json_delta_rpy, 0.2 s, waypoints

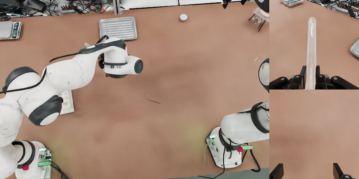R 549 -545 452, -3 0 -100, 17 -99 -1, 88. L 514 123 138, 55 58 -60, 73 -69 1, 18. Camera -163 -25 1223, 39 -3 -92, -8 -100 -1

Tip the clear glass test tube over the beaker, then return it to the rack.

{"left": {"position": {"x": -2.3, "y": 0.3, "z": -0.4}, "rotation": {"roll": 0.0, "pitch": 0.2, "yaw": -0.1}, "grip": 0.00}}
